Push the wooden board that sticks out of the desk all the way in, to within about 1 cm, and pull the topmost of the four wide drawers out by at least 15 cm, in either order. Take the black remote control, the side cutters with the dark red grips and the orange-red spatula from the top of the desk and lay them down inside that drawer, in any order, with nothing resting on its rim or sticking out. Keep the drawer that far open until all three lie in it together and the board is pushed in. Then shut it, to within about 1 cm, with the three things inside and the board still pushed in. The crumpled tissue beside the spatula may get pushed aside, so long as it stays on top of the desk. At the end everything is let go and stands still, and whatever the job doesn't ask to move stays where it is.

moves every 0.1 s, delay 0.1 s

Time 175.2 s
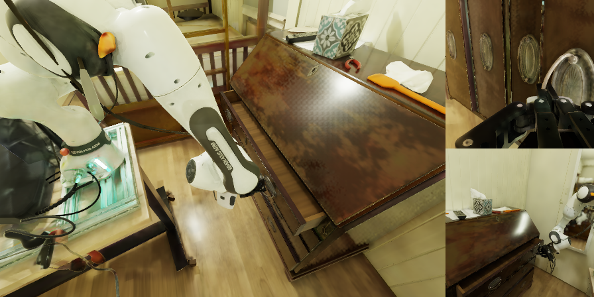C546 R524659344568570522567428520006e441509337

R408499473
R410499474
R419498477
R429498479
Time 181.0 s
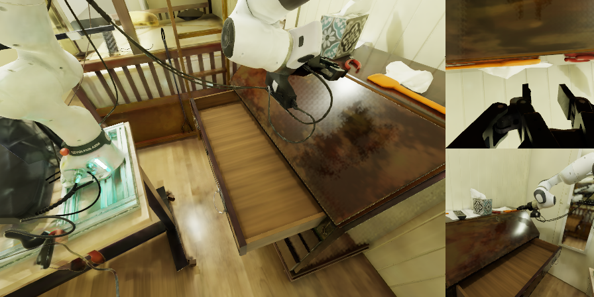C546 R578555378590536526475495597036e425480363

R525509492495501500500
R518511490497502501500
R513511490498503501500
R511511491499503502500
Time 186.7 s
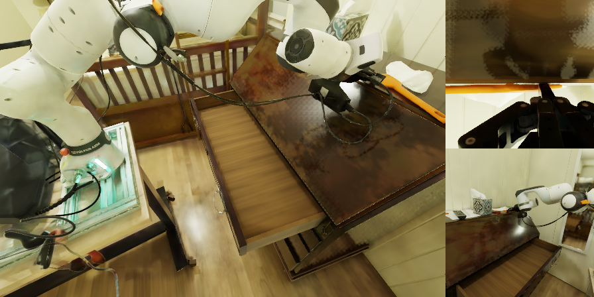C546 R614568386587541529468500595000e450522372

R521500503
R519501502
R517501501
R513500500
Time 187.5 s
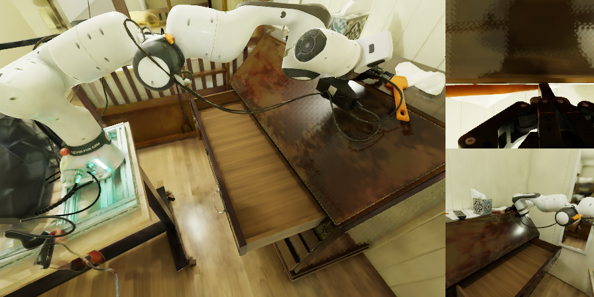C546 R620568388587540529468501595000e452539374

R502500497
R501500496
R501500496
R500500496
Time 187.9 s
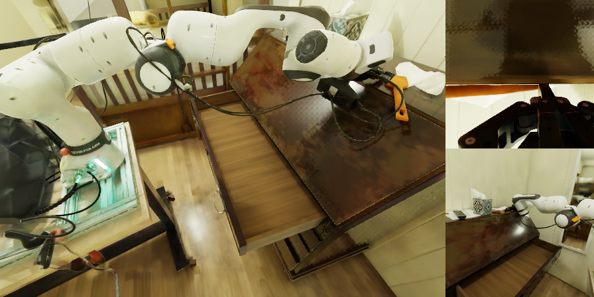C546 R621568388587539530467500594000e452542374

R500500496
R500500497
hold
hold
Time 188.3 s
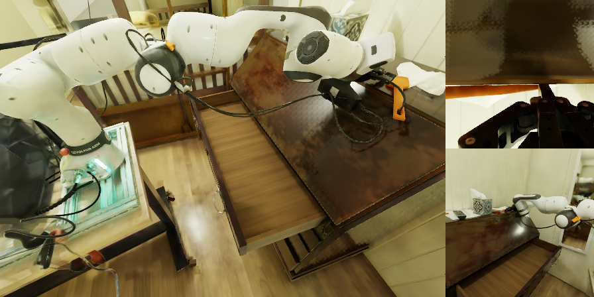C546 R621568387587539530467500594000e452542373

hold
R497493500
R495486500
R490481494499498500500
R486476489
R476478476498496501500
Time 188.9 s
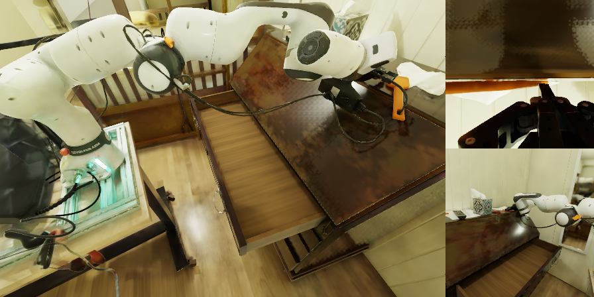C546 R621566386587538531466500594000e452538372

R468483466498494503500
R456488454498491504500
R447490449498488505500
R442491449498487505500
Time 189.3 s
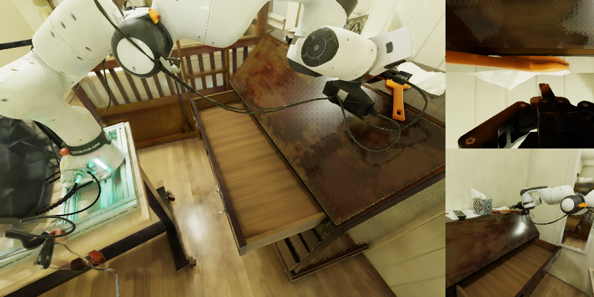C546 R617561373586538535462501593000e450522365

R439491453498487505500
R444493465498489504500
R450495476498490504500
R461497490498493503500
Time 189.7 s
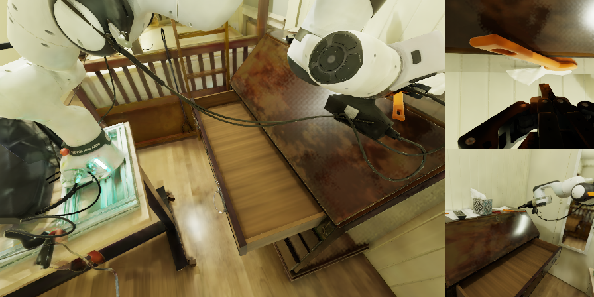C546 R606558354581540543452501588000e444507353

R470499499499495502500
R478500506498497502500
R483500508499498501500
R486499509
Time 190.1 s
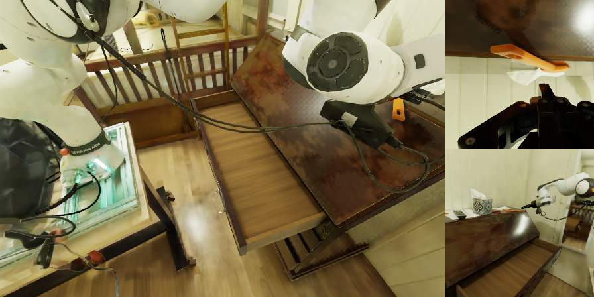C546 R600558350578541547449500586000e441501350

R487498507
R488497506
R489497506
R490498505
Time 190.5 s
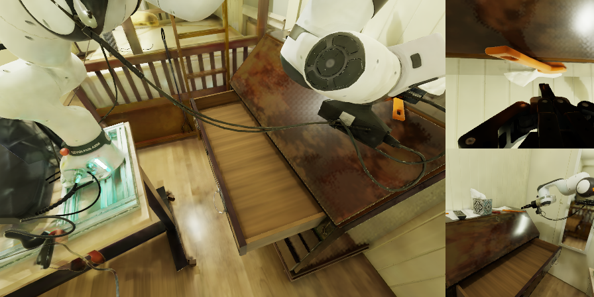C546 R599558351578542547448501586000e440500350

R491501503
R493504501
R496505500
R499504499
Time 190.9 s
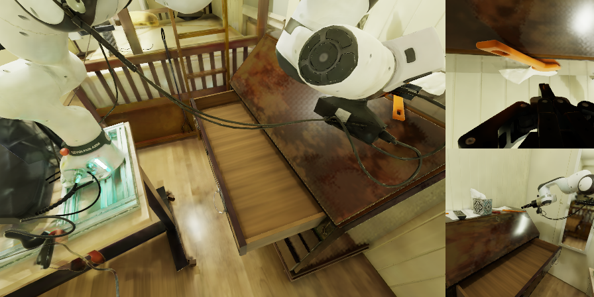C546 R597557352577542547448501585000e439497350

R502502499
R503500499
R503499499
R503499499
R503499499
R503499499
R503499499
R503499499
R503500499
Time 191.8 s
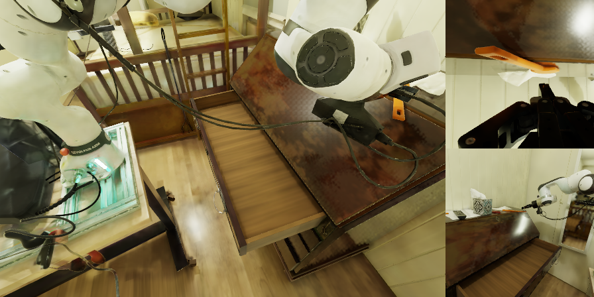C546 R596558352577542547448500585000e438497350

R503500499
R503501499
R502502500
R502502500
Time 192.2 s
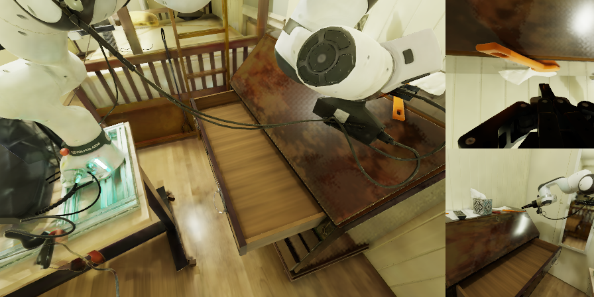C546 R596557352577542547448501585000e438497350

R502503500
R502502500500500501540
R502502500500500501540
R506503495499495501540
R511505491499490502540
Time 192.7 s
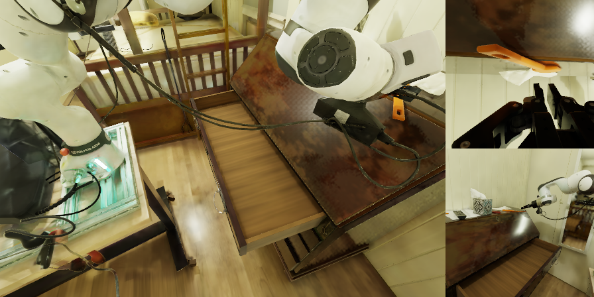C546 R597558352578542547448501585017e439498350

R516508486499484503540
R519512481499481503530
R518518483499484503521
R517523488499487503511
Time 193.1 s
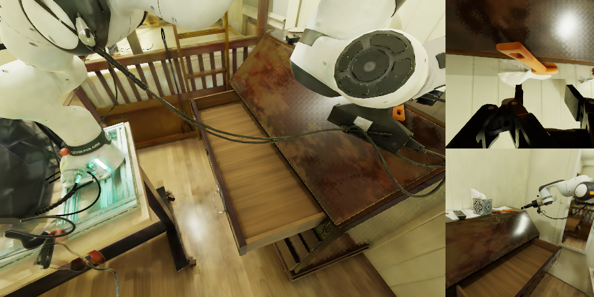C546 R600558349570544557437501577055e443507346

R513526497499492502500
R510526504499495501500
R506521507499496501500
R503515508499497502500
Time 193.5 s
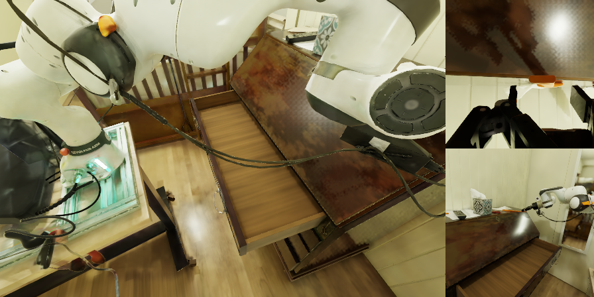C546 R604566345566544561432501573062e448523343

R501507507499497502500
R499503506499497502500
R498501506499497502500
R497501506499498503500
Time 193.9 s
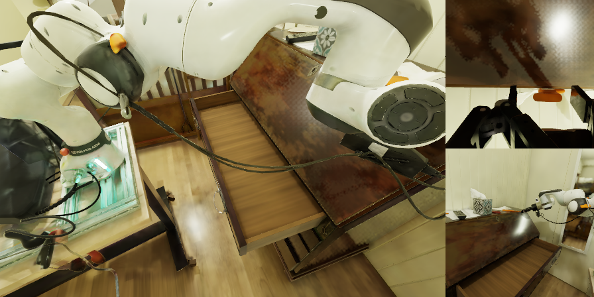C546 R605569346566543561431502573062e449528343

R496501506499498503500
R496501506499498503500
R497501505499498503500
R497501503
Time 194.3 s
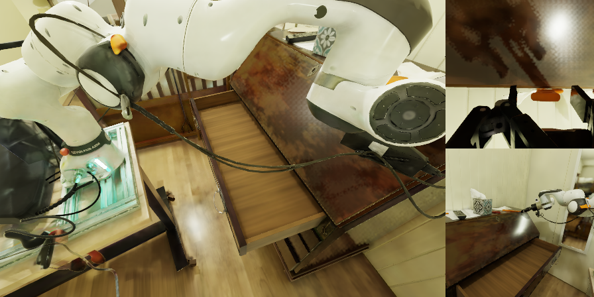C546 R605569347565544562431501572062e449528343

hold
hold
hold
hold
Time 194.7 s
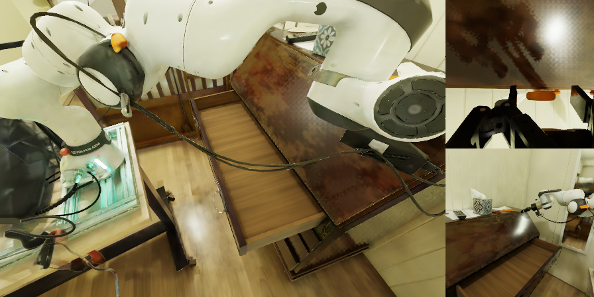C546 R604569347564546562430500571062e449528343

hold
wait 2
R500500500500500500460
R500500500500500500460
R500500500500500500460
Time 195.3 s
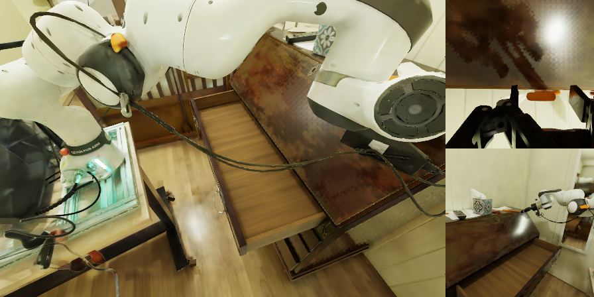C546 R604569347563546562430500571054e449528343

R500500500500500500460
R500500500500500500462
R500500500500500500472
R500500499500500500478
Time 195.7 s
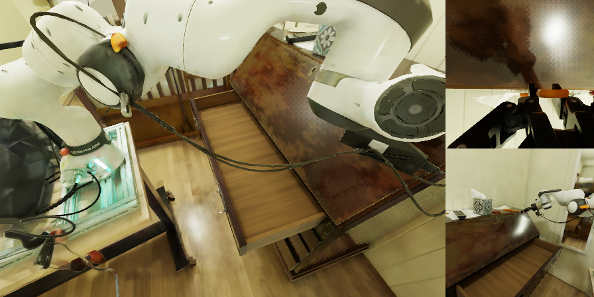C546 R604569347563546562430500571022e449528343

R500500499500500500478
R500500499500500500478
hold
R500492499
R500484498
R495476495
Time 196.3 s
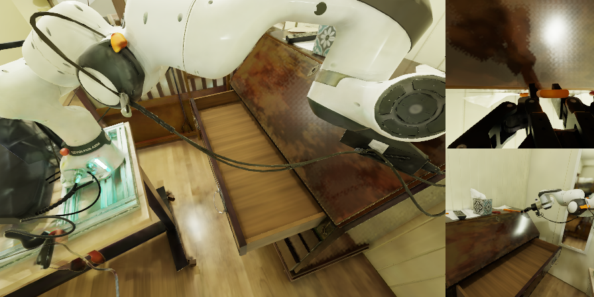C546 R604569347563546562430500571022e449528343

R491469492
R485467489
R480468486
R480475489
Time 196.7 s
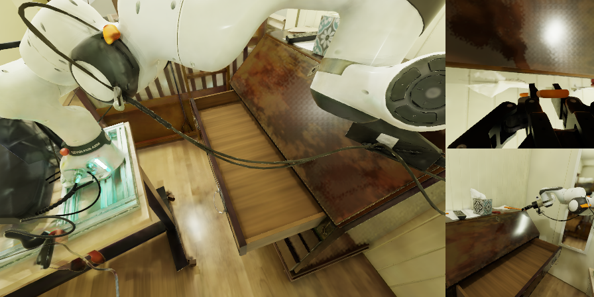C546 R604562344564546561430502572022e448525343

R482482493
R486490499
R489495503
R491497505
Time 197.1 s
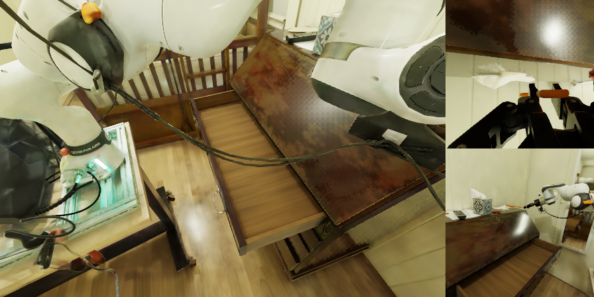C546 R601557341564546561431500572022e447519341

R492497504
R493496504
R493494504
R494495504
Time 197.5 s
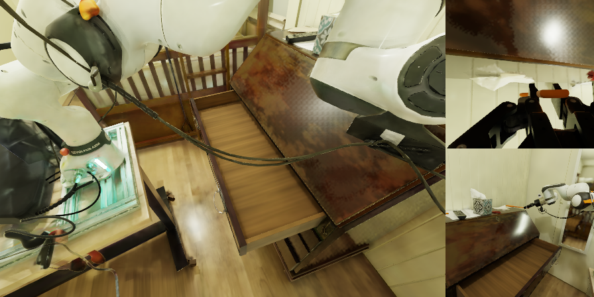C546 R600557341564547562430500572022e446518341

R494499503
R496503503
R498506502
R500505501
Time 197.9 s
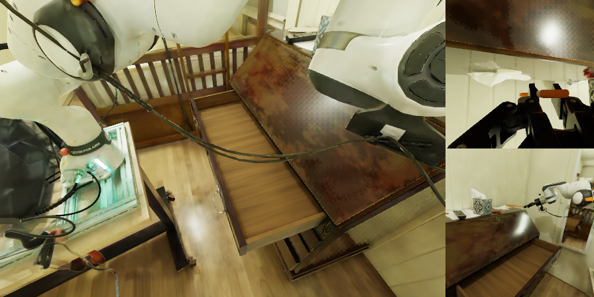C546 R599556342563547562430501571022e445514342

R501502500
R502499499
R502498499
R502498498
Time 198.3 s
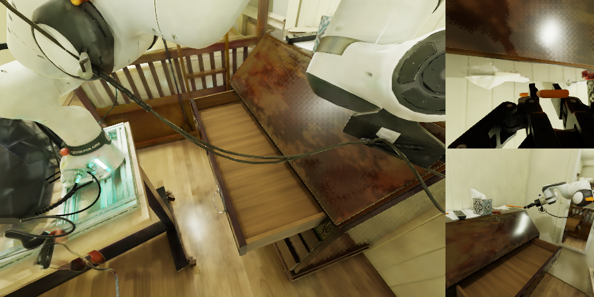C546 R598557342563546563429500571021e445514342

R502498499
R502498499
R502499499
R502499499
R502500499
hold
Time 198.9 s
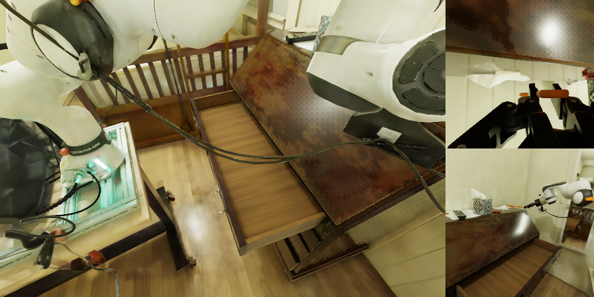C546 R598556342563546563430500571021e445514341

hold
R502501500
R501502500
R489504504500497500490
R476506509500494500490
R453511517501487500490
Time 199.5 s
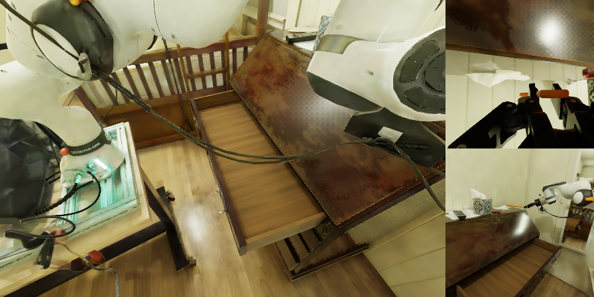C546 R598556342563546563429501570021e444513341

R431513524501482500490
R414516528501479501490
R402519530500477501490
R398525532499476502490
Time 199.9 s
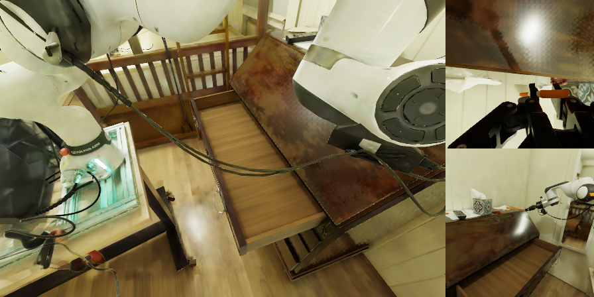C546 R585562347552545573418502557021e440506339

R396532532498476502490
R398542530496476503490
R402550527495477503490
R410558522494478503490
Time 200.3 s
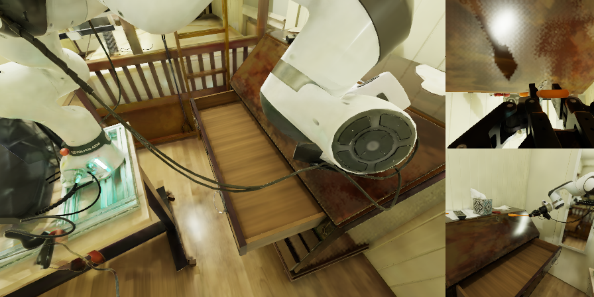C546 R560572355533546583407502536021e434496338

R417564517494479503490
R427570511493480503490
R435575506493481503490
R444579502493483502490
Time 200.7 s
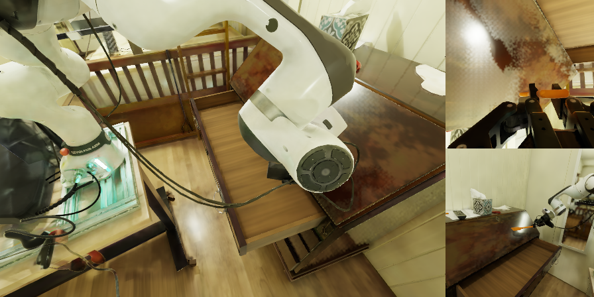C546 R539592359515552584401502516021e433495338

R449584499492483502490
R456588497492485502490
R461590496492486502490
R470586497493489502490
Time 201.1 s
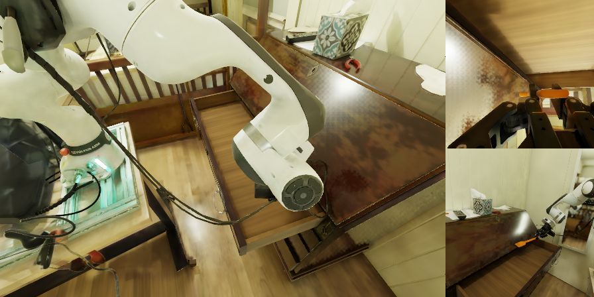C546 R525616360501556583400502500021e437502336

R478582497494491501490
R487574496495494501490
R493568495496495501490
R497554494496497501490
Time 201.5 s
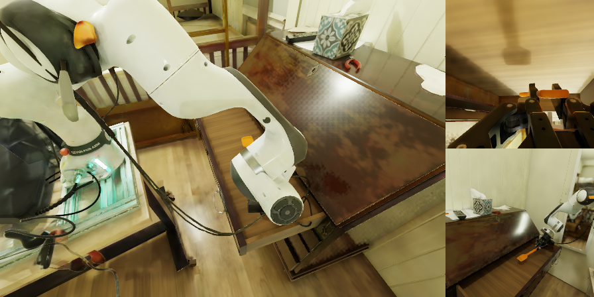C546 R518639360495559581400501493021e442513335

R499544494497497501490
R499535495497497501490
R499530495497497501490
R498525496497498501490
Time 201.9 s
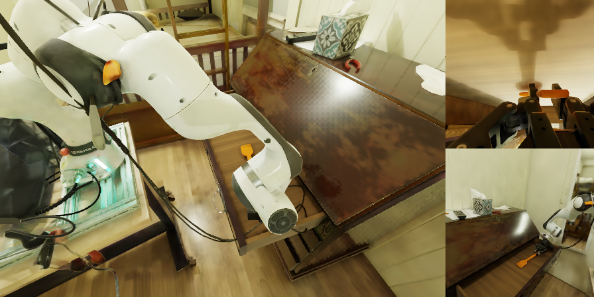C546 R518651360495559580400501492021e445523334

R497522496497498501490e502516497
R497518496497498501490e501511497
R496514497497498501490
R496511497497498501490
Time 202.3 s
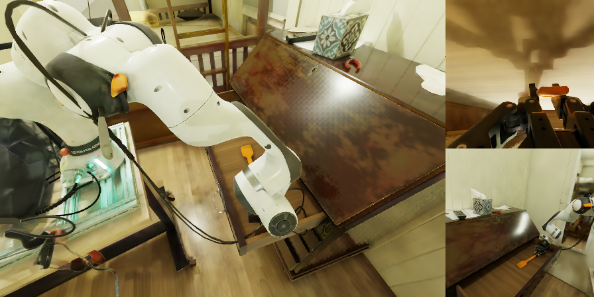C546 R519655360494560580400502492021e446527333

R495509497497498501490
R495509497497499501490
R495509497497499502490
R495508497498499502490
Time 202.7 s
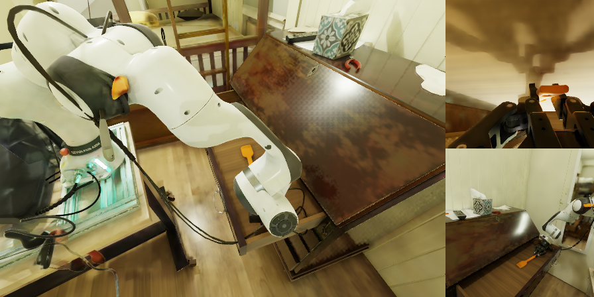C546 R519656360494560580400502491021e446527333

R495506497
R496503498
R498501499
hold
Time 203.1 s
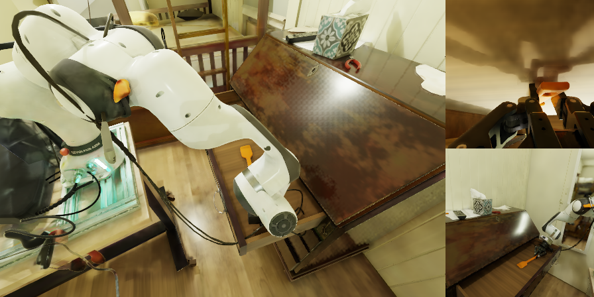C546 R518658359493561579400501490021e446528333

hold
hold
hold
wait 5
R500495500500500500540
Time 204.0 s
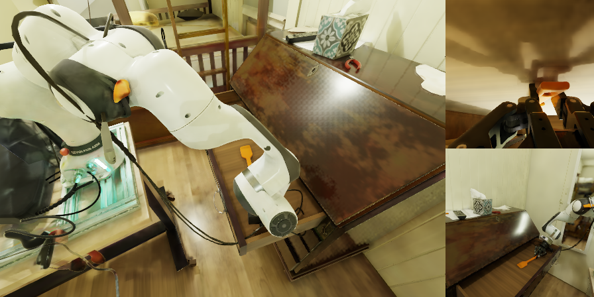C546 R518658359492562578400500490021e446528333

R500493500500500500540
R500484500500500500540
R500475500500500500540
R500456501500500500540
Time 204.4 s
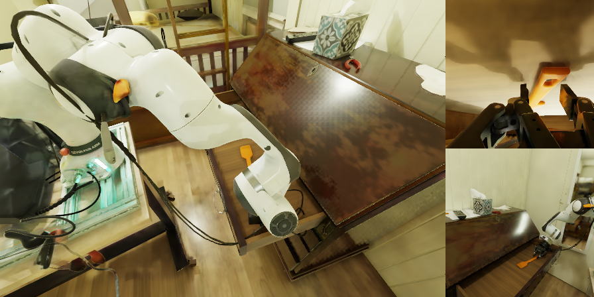C546 R518657359493562578400500490045e446527333

R498440503500501500538
R500422508501504501528
R501410514501507501519e475426507
R509406524501513501509
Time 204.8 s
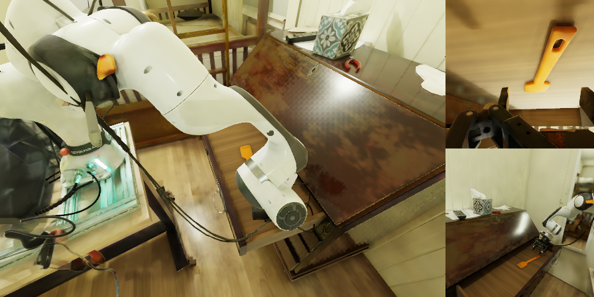C546 R522644358494563578400501492083e443518334

R514407532502517501500
R519414536501522501500
R522420539500524501500
R525426540500525501500
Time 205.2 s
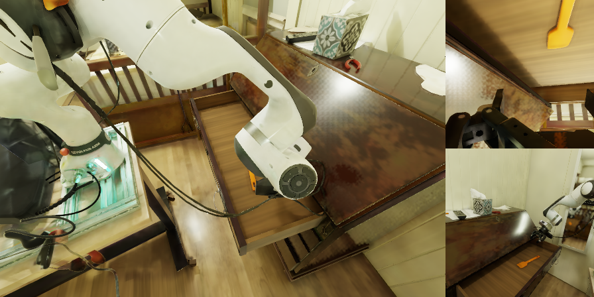C546 R531618365507561579400501507088e437501337

R527429540500525501500
R532432539501524500500
R537435537502523500500
R542439535503522499500
